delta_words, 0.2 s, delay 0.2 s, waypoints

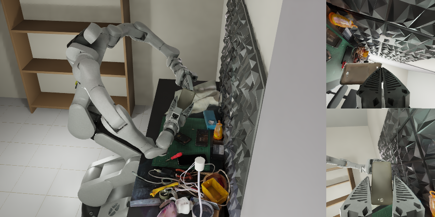R 115 1013 1547, 36 -14 92, 92 25 -31, 85. L 148 953 1578, 23 -1 -97, 30 -95 8, 0. Camera 1244, 0 56 83, 100 0 0

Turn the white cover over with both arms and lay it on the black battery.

R right 1 tipaway 0 close 21 L left 1 near 1 tipaway 0 open 20
